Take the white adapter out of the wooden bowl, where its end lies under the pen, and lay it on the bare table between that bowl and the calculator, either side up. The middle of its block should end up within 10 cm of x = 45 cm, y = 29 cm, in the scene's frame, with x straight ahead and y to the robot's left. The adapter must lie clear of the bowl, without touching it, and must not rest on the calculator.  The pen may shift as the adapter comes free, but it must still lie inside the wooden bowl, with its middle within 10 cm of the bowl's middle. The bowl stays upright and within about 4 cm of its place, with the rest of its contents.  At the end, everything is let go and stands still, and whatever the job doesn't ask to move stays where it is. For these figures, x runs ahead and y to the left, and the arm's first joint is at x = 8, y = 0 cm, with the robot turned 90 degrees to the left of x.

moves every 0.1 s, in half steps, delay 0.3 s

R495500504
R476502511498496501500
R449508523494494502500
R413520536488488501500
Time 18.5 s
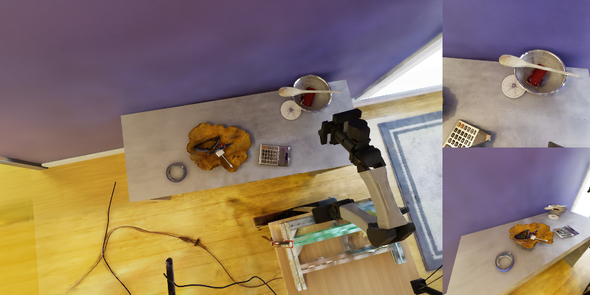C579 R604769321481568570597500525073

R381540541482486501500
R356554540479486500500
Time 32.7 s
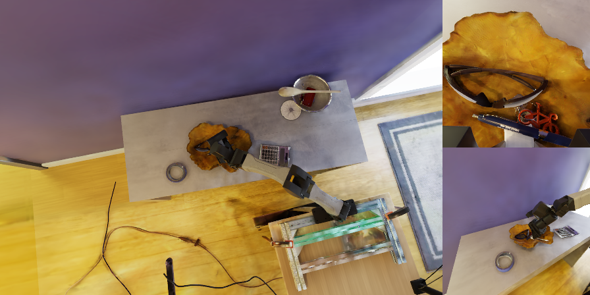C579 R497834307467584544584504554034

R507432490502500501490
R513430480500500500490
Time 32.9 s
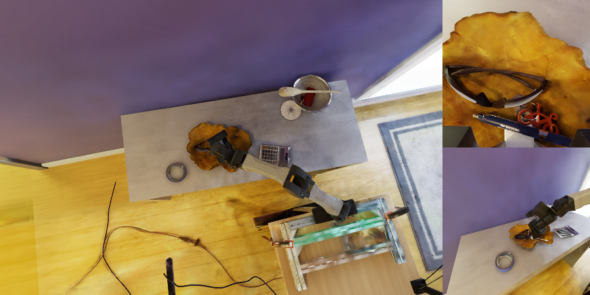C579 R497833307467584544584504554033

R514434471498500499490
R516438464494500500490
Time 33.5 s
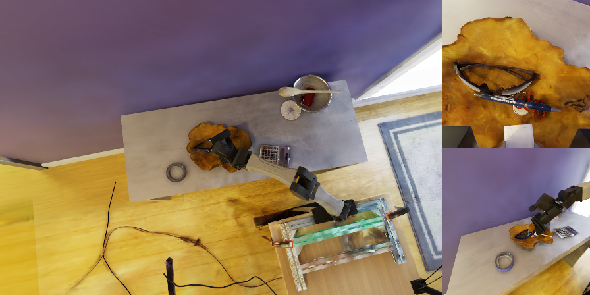C579 R502823305470586542584503554033

R499488484
R499488484
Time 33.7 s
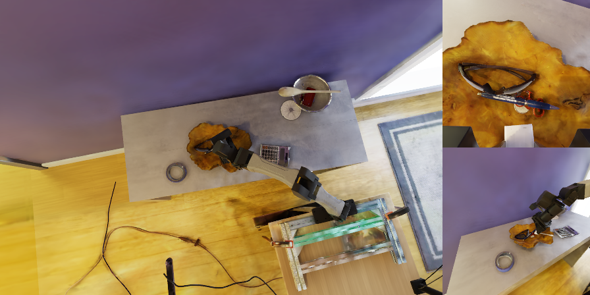C579 R502821304470586542584504553033

R498488486
R495488489
R496490493
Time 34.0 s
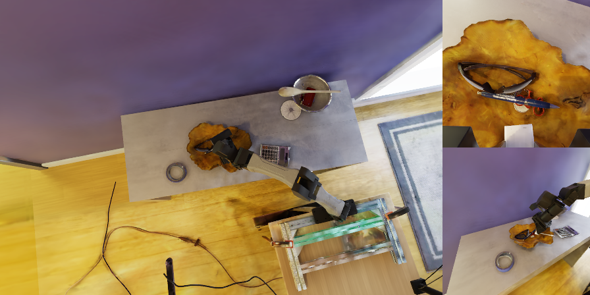C579 R502822304470586541585504553033

hold
hold
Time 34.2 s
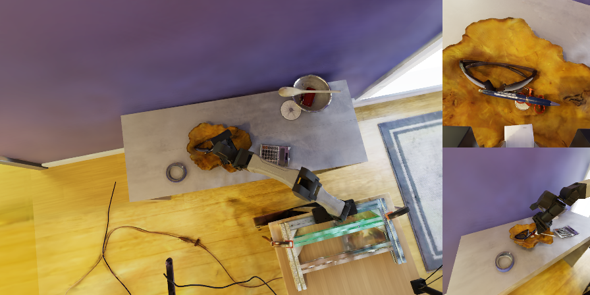C579 R502821303469586541584504554033

R502504501
R502504501
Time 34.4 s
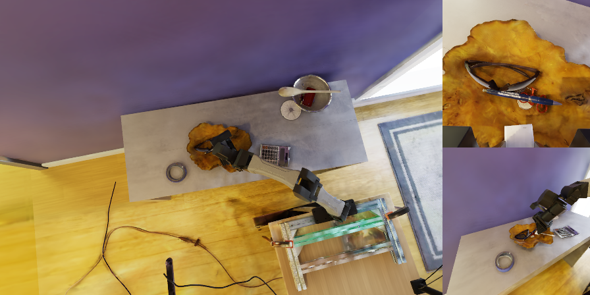C579 R501820302469586541584505554033

hold
hold
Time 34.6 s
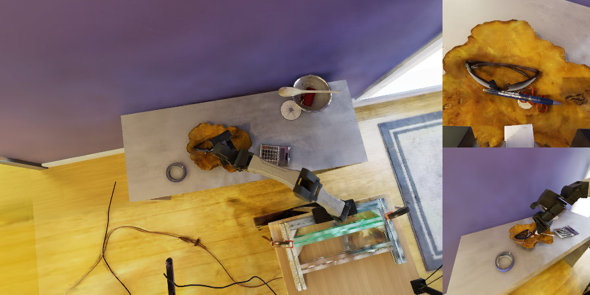C579 R501820302469586541584505554033

hold
hold
R520488496504496501490
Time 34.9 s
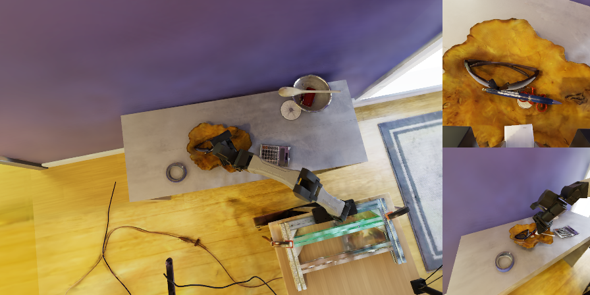C579 R502820302469586541584505554033

R541476490507490502490
R560464484509486504490
R566456483512480505490
R564460483512480505490
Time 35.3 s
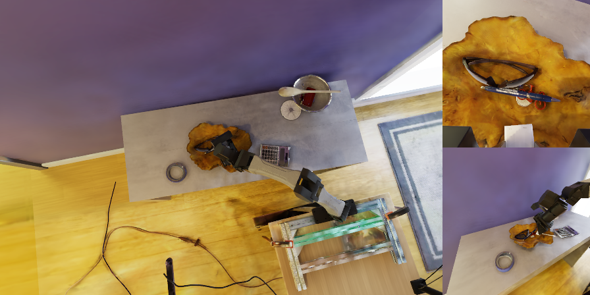C579 R504820301469586541584505554033

R570480482513478502490
R575498480513478500490
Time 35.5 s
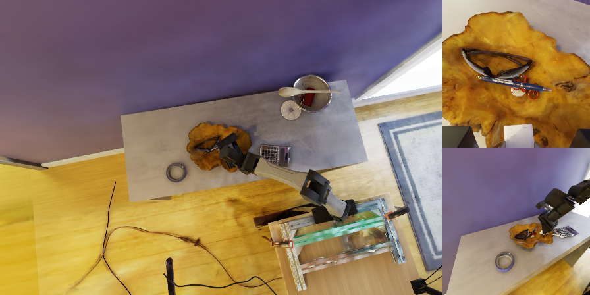C579 R509818299466584542582505557033

R576508482510478497490
R573524487510478497490
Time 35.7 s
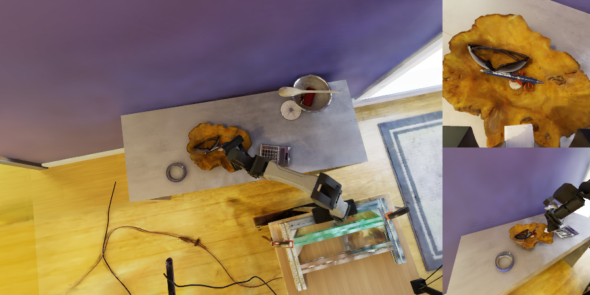C579 R514813296462582543579505561033

R569536492513480500490
R567542493510482499490
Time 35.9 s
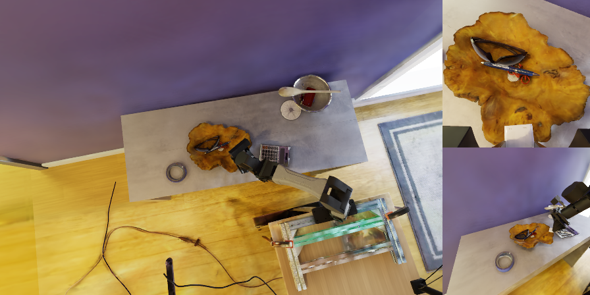C579 R521813293458580543576504565033

R553560497507486496490
R535566504505490496490
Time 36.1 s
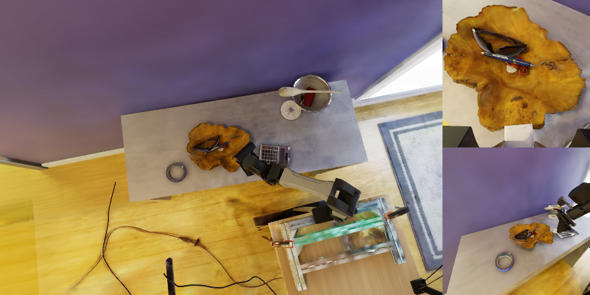C579 R526814291455578543572504569033

R523566508503494495490
R521562508500496494490
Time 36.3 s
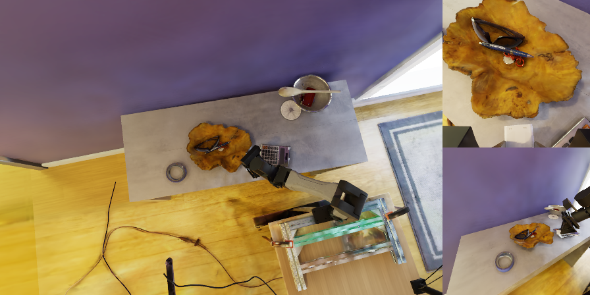C579 R531818290453577543569502572033

R515564510500498492490
R515568510497498490490
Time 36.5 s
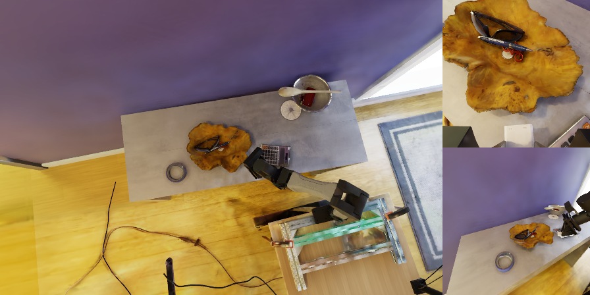C579 R533821290451575544568501574033

R515566508497498488490
R515560508497500490490
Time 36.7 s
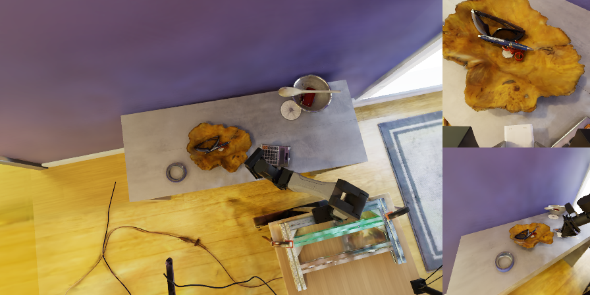C579 R533823290449574544567502574033

R513554509498500492490
R513548509498500492490
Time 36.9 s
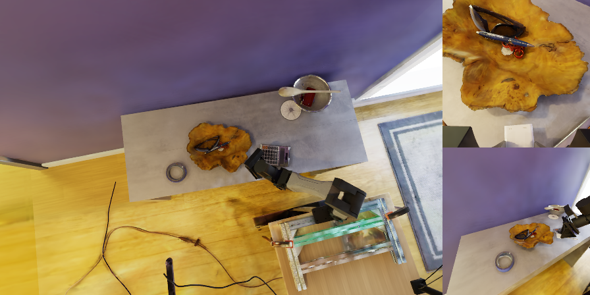C579 R534826290449574544566501575033

R513550509497500490490
R512550511497500490490
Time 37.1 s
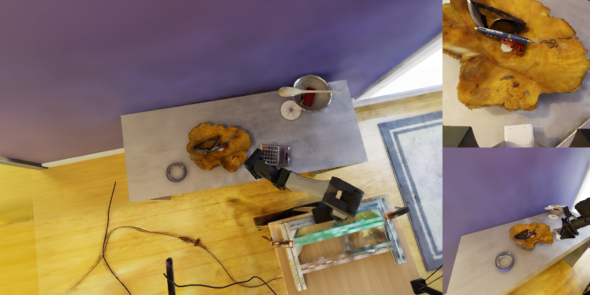C579 R534828290449574544566501575033

R512550511497500490490
R512542511498500492490
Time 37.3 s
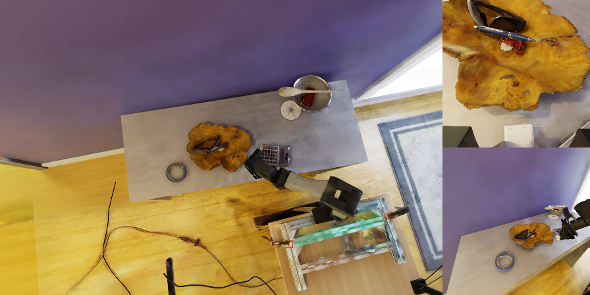C579 R534830290449574544566501575033

R509534510500500494490
R509532510500500494490
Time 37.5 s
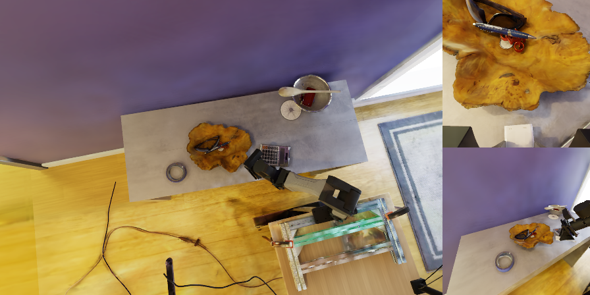C579 R534831290450575543566501575033

R513534509498502492490
R514534506498500492490
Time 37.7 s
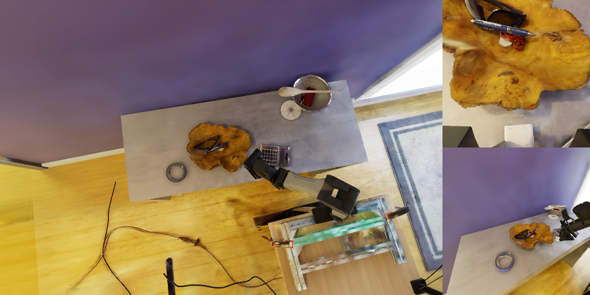C579 R534832290450575543566501575033

R514534506498500492490
R512528505498500492490
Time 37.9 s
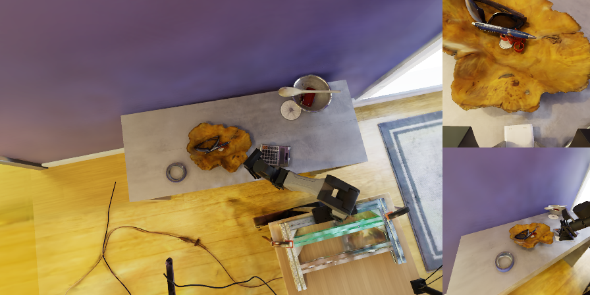C579 R533832291449574543566501575033

R507514504
R501504504
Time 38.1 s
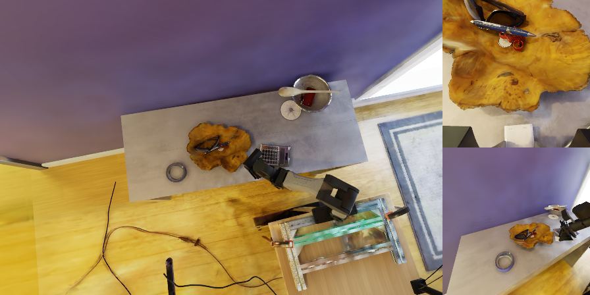C579 R534834291450575543566501575033

hold
hold
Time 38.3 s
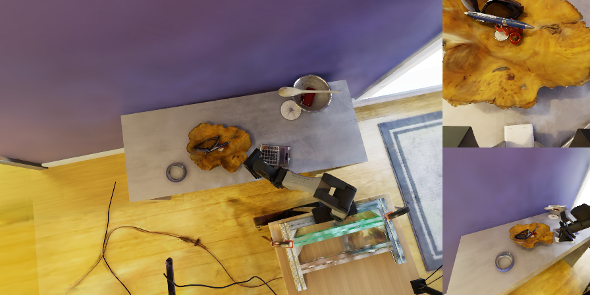C579 R535836291452576543566500575033

hold
hold
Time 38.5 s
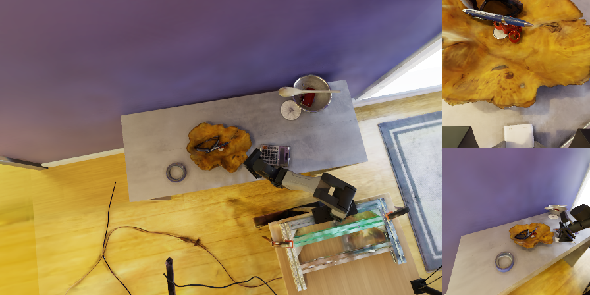C579 R535836291452577543566500575033

R496498501
R496498501
R496496501
R496496501
R496496501
R494496502
R494496502
R494496502
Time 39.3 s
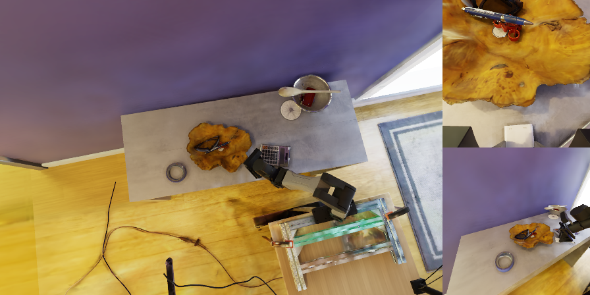C579 R536837291452577542566499575033

R494496502
R494496502
R496498501
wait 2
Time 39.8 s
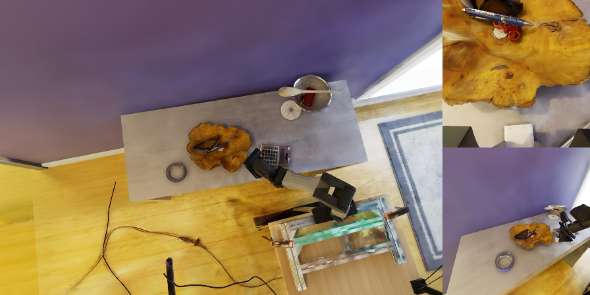C579 R535836291452577543566500575033

hold
R500500500500500500514
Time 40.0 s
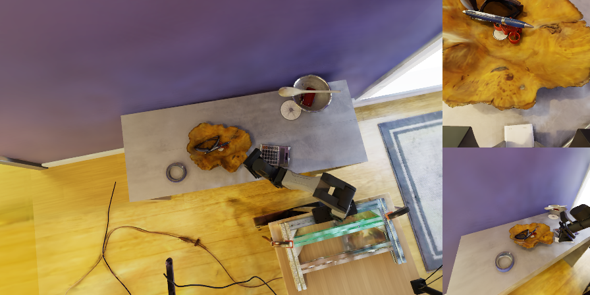C579 R535836292452577543566500575033

R500500500500500500513
R500500500500500500510
hold
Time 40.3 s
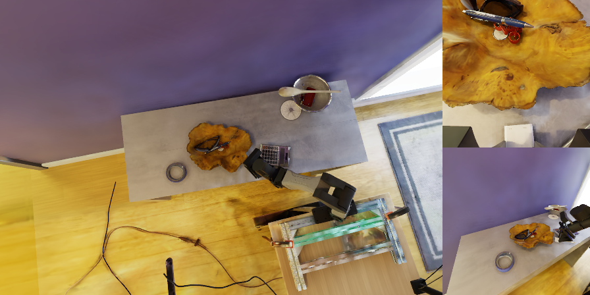C579 R535836292452577543566500575034

hold
hold
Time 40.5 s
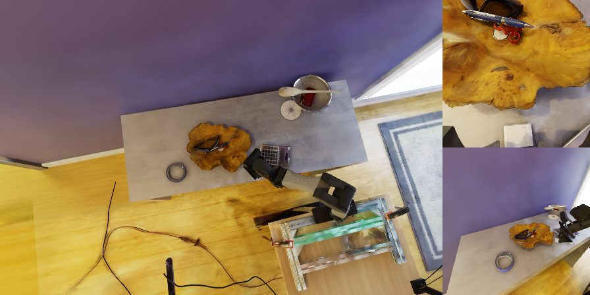C579 R535836292452577543566500575047

hold
R500470500
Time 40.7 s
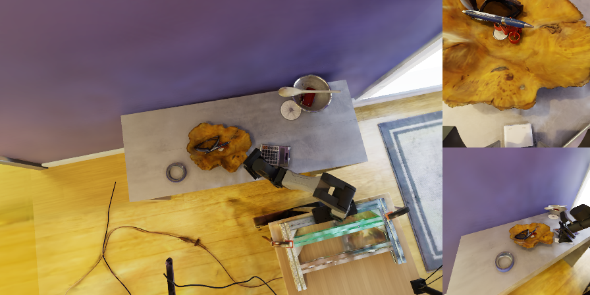C579 R535836292452577543566500575046

R500440500
R508396491
R509352489508500514500
R495372497509500518500
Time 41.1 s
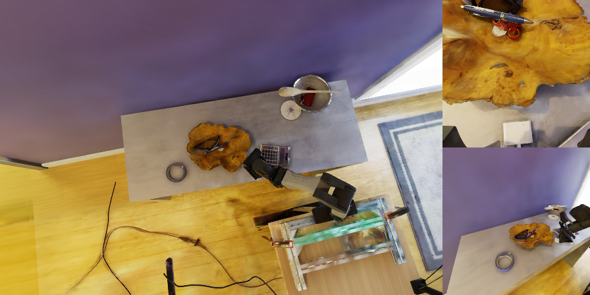C579 R537837291455579541566499575046

R488420501509500516500
R493472498504500507500
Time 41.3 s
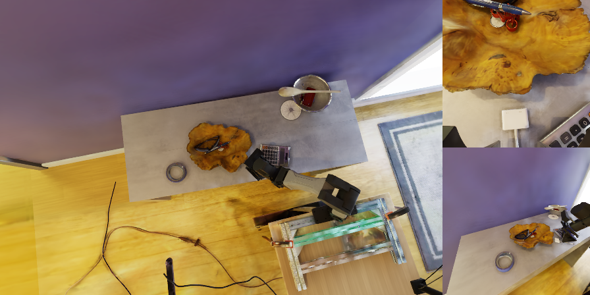C579 R540831289458582540566498575046

R502492493
R505492494
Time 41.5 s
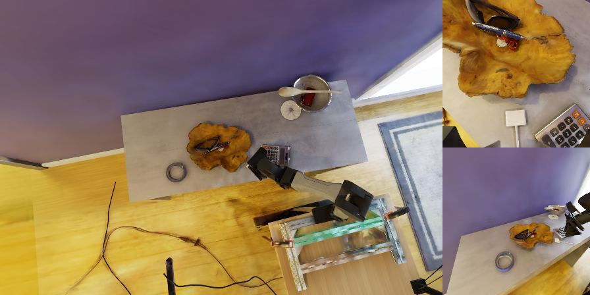C579 R539820290453578542566499575046

R505492494
R505492494
